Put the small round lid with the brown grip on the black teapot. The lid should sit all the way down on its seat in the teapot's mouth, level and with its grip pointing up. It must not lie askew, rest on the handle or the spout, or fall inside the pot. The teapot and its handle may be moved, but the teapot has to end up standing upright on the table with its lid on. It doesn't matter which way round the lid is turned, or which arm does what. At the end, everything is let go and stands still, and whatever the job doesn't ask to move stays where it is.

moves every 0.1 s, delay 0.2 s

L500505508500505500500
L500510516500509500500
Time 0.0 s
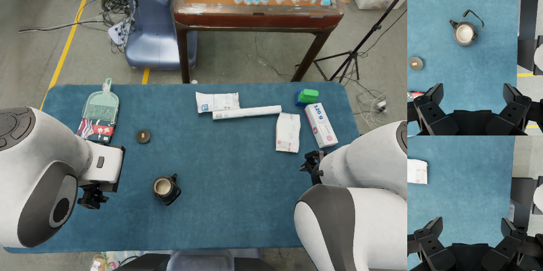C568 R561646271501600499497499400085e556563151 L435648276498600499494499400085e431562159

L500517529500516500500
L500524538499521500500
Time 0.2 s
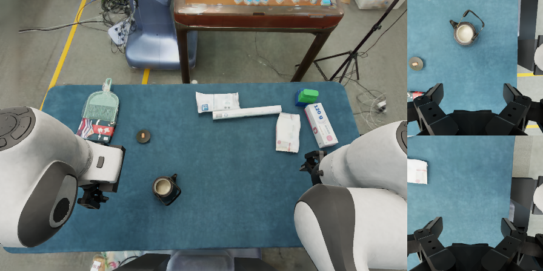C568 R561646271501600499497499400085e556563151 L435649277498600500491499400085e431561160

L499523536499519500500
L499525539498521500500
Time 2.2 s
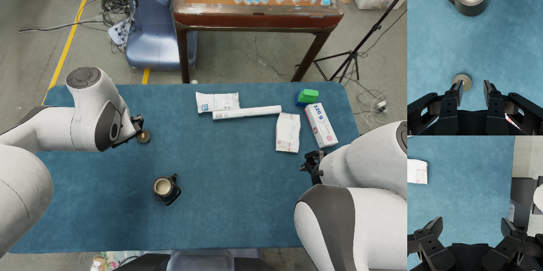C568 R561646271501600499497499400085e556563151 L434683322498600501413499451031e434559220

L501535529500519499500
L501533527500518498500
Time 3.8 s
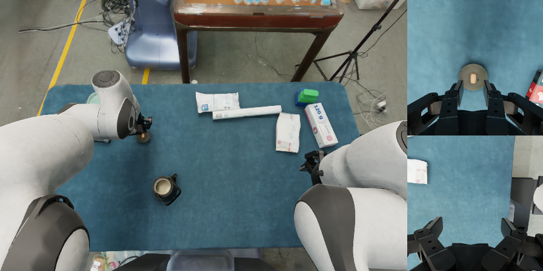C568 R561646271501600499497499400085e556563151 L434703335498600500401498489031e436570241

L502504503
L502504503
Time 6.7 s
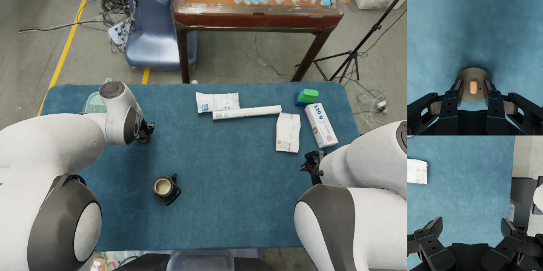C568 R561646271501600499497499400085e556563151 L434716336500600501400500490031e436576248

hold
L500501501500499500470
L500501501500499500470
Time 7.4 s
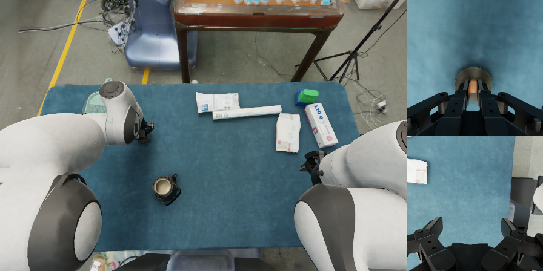C568 R561646271501600499497499400085e556563151 L434716336500600501400500490011e436576248

L500500500500500500490
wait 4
L500492499
L500484499
L502466495
L503450491
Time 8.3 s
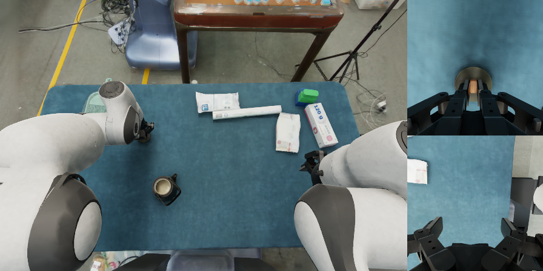C568 R561646271501600499497499400085e556563151 L434716336500600501400500490011e436576248

L509435475
L513427461
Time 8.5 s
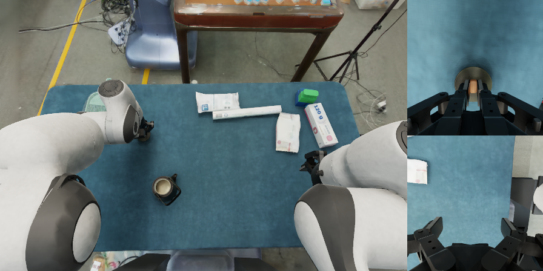C568 R561646271501600499497499400085e556563151 L434712338500600502400501490011e436574246

L517437448
L518451440
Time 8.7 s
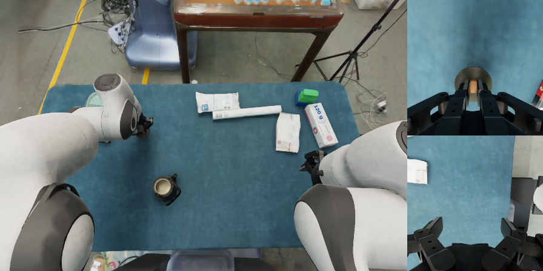C568 R561646271501600499497499400085e556563151 L436703337501600503400502491011e435570241

L517464437498499502490
L511477447497499503490
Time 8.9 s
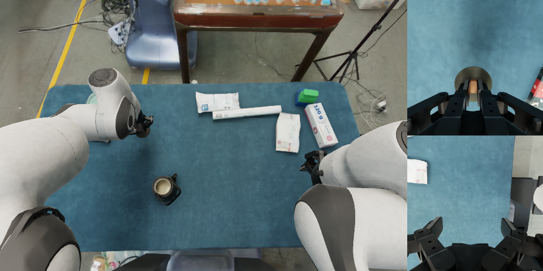C568 R561646271501600499497499400085e556563151 L439694331502600503400503491011e435565233

L510484447498499503490
L511487447498499503490
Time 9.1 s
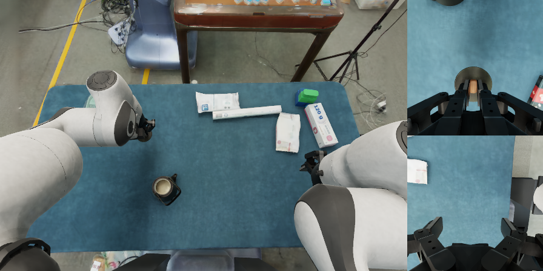C568 R561646271501600499497499400085e556563151 L443691325503600502400503491011e436562227

L514488443498499503490
L511489452499499503490
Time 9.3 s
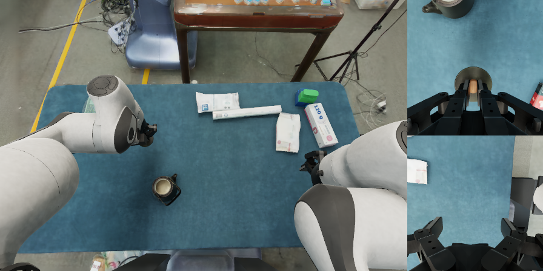C568 R561646271501600499497499400085e556563151 L444690321503600502400503491011e436560223

L512491450500499503490
L512492449500499503490
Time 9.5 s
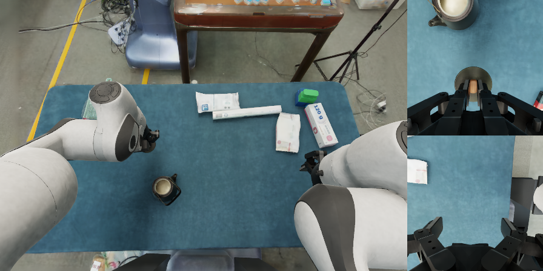C568 R561646271501600499497499400085e556563151 L448689314503600500400503491011e436558218

L514494445501500503490
L510495454501500503490
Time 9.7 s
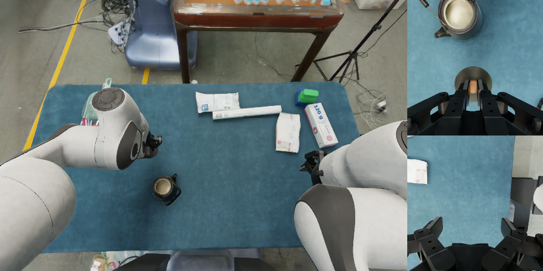C568 R561646271501600499497499400085e556563151 L450689308503600500401503490011e436557214

L511498454502500503490
L511501453502499503490
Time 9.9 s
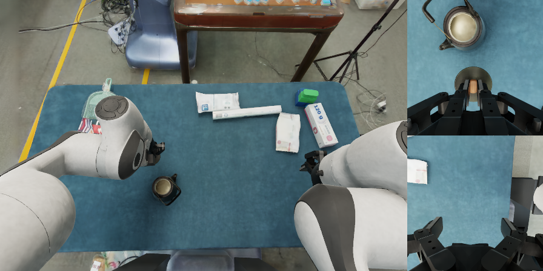C568 R561646271501600499497499400085e556563151 L453689302502600499400502491011e436556210

L513504450502499503490
L510504457502499502490
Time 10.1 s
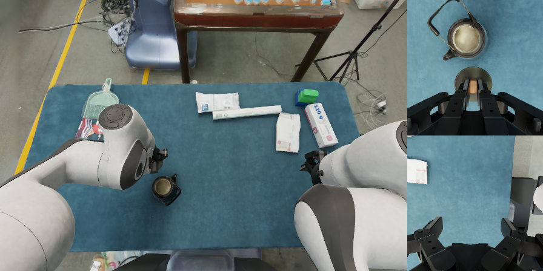C568 R561646271501600499497499400085e556563151 L455689297502600499400502491011e436555206

L508509464
L505512471
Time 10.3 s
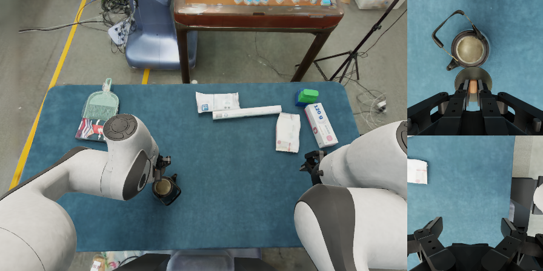C568 R561646271501600499497499400085e556563151 L458690291502600499400502491011e436555203

L504515475
L504515478
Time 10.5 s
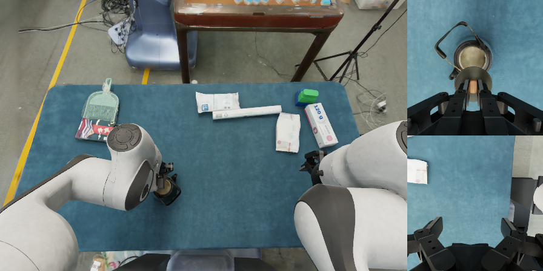C568 R561646271501600499497499400085e556563151 L459692288501600500400501491011e436555201

L504513481
L503509486
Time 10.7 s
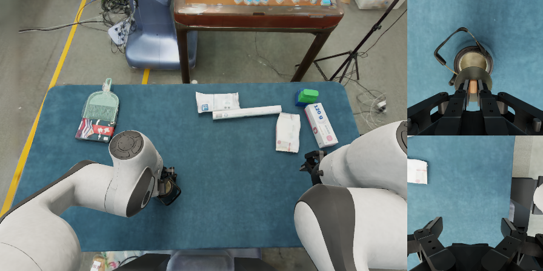C568 R561646271501600499497499400085e556563151 L459694285501600500400501491011e436555201

L502509489
L502509491
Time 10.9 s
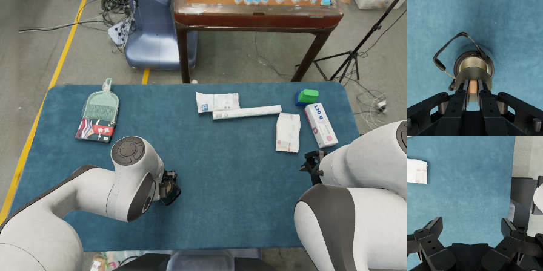C568 R561646271501600499497499400085e556563151 L460696284501600500400501491011e436555201

L502511492
L502512492
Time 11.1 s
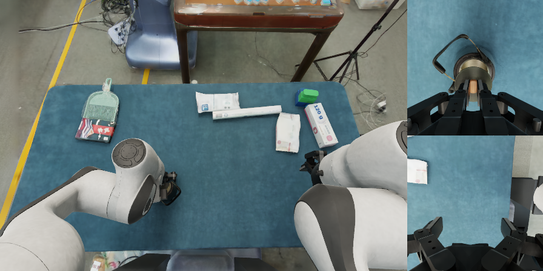C568 R561646271501600499497499400085e556563151 L460697284501600501400501491011e436555202

L502512492
L502510492
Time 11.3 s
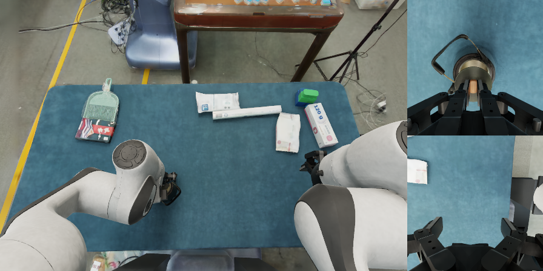C568 R561646271501600499497499400085e556563151 L460698283501600501400501491011e436555203

L502507493
L502504493
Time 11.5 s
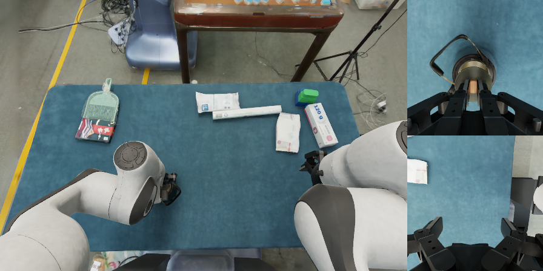C568 R561646271501600499497499400085e556563151 L460700283501600501400501491011e437555204

L502503493
L502502493
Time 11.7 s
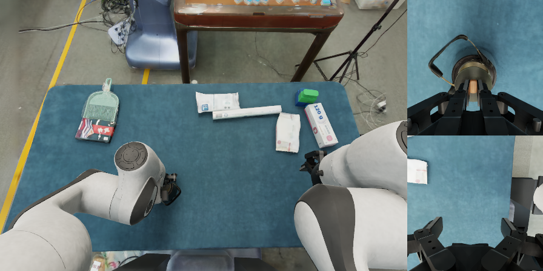C568 R561646271501600499497499400085e556563151 L460700283501600500400501491011e437555205

L502501493
L501501494
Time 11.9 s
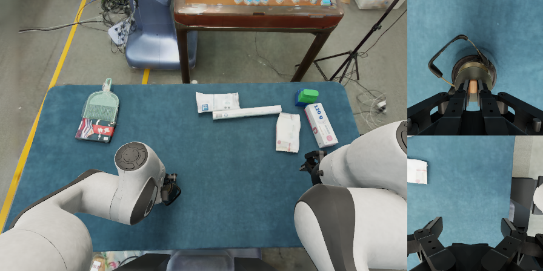C568 R561646271501600499497499400085e556563151 L460700283501600500400501491011e437555205

L499500496
L498499498
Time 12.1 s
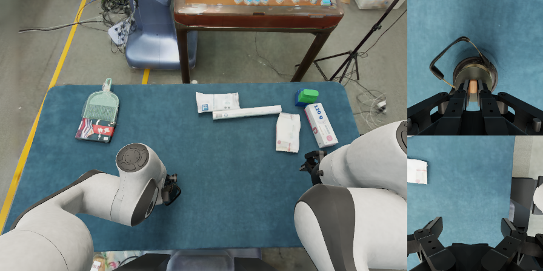C568 R561646271501600499497499400085e556563151 L461701282501600500401501490011e437555205

L497498500
L497498500
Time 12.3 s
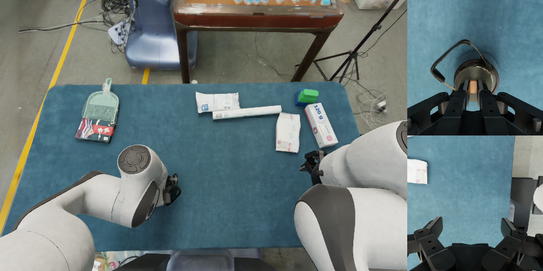C568 R561646271501600499497499400085e556563151 L461701281501600500401501490011e437555205

L498497501
L499498500
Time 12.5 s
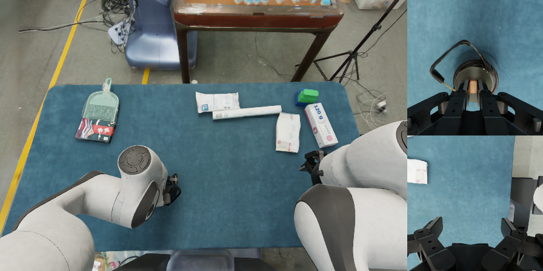C568 R561646271501600499497499400085e556563151 L461701281500600500401500490011e437555205

hold
hold
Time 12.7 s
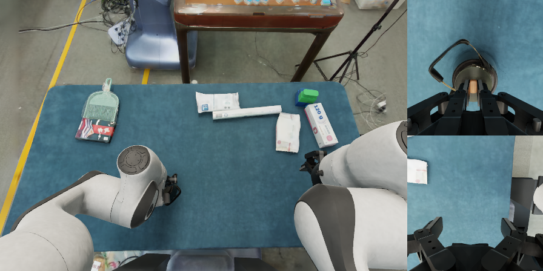C568 R561646271501600499497499400085e556563151 L460701282500600501401500490011e437555205

hold
hold
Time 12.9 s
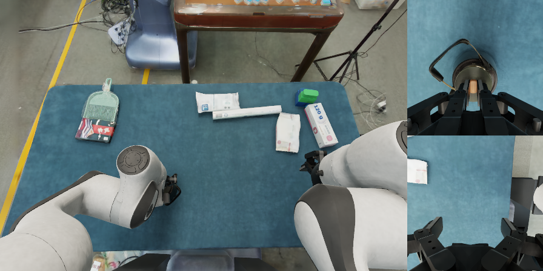C568 R561646271501600499497499400085e556563151 L460701282500600501401501490011e437555204

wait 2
L499502501
L499505502
L499507502
L499509502
L499512502
L500514502
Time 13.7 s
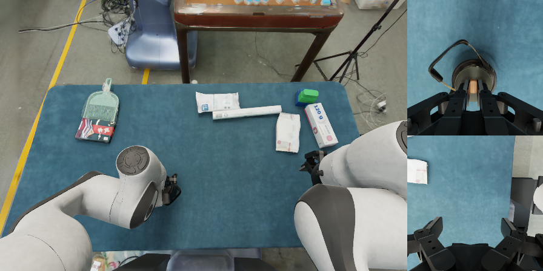C568 R561646271501600499497499400085e556563151 L460701281500600501401501490011e437555204

L500515502
L500515502
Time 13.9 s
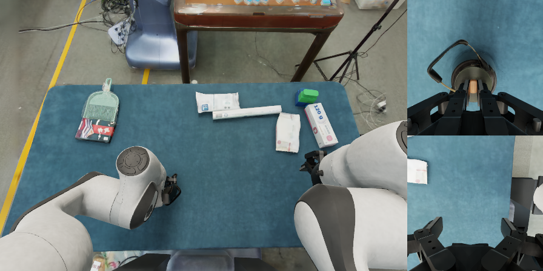C568 R561646271501600499497499400085e556563151 L460702281500600501401501490011e437555205

L500514502
L500514503
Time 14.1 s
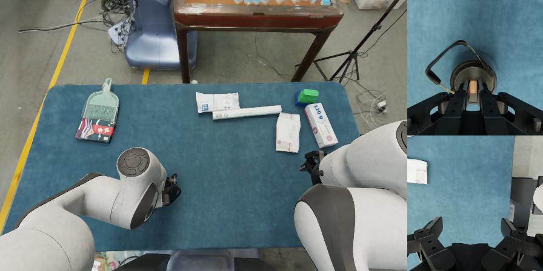C568 R561646271501600499497499400085e556563151 L460703281500600501401501490011e437556207

L500512503
L500509503
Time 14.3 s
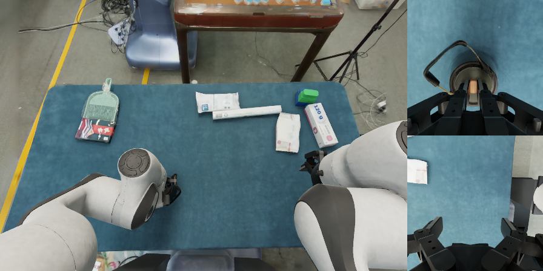C568 R561646271501600499497499400085e556563151 L460705281500600501401501490011e438556208

L500507503
L500506503
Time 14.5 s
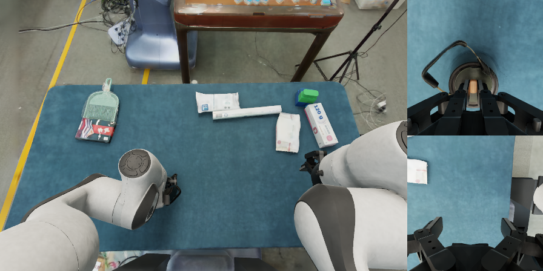C568 R561646271501600499497499400085e556563151 L460705281500600501401501490011e438556209

L500506502
L500506502
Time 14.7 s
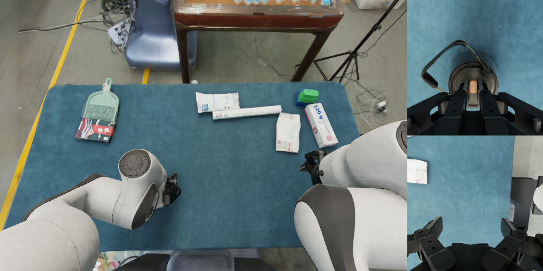C568 R561646271501600499497499400085e556563151 L460706281500600501401501490011e438556209

L500506502
L500500500
hold
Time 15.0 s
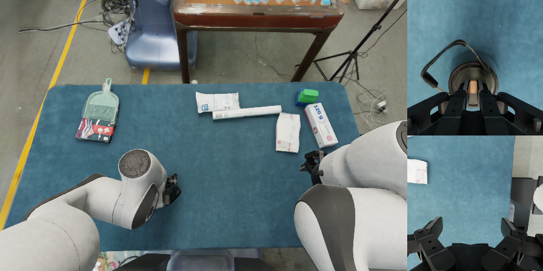C568 R561646271501600499497499400085e556563151 L460706281500600501401501490011e438556209

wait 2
L500500500500500500520
L500500500500500500520
L500500500500500500519
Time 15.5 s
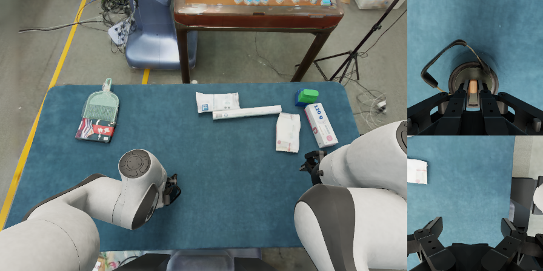C568 R561646271501600499497499400085e556563151 L460706281500600501401501490011e438556209

L500500500500500500510
hold
